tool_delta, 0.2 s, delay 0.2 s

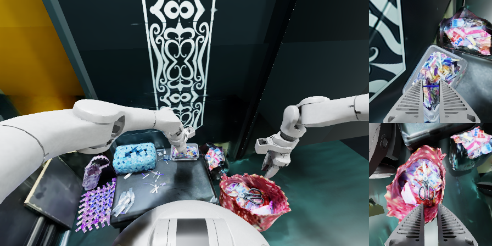R 394 631 413, 0 100 0, 13 0 99, 33. L -7 701 618, 13 90 42, 55 29 -79, 39. Base. Camera 971, 0 62 78, 100 0 0

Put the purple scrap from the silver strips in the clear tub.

R500500500500500500503 L496503489500500501509 B500500500
